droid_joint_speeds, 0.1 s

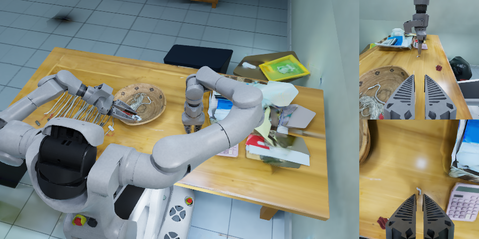R joints 26 -49 -118 -96 149 -51 -50, 457 -207 48, 0 -1 -100, 25 -97 1, 20. L joints 65 59 13 -116 -28 27 -64, 422 76 141, 9 -80 -59, -99 -12 2, 31. Camera -274 -334 1150, 58 15 -80, 25 -97 -1

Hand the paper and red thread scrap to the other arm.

[0.00, 0.00, 0.00, -0.01, 0.00, 0.01, 0.00, 0.83, -0.24, 0.01, 0.25, 0.12, 0.02, -0.11, -0.08, 0.73]
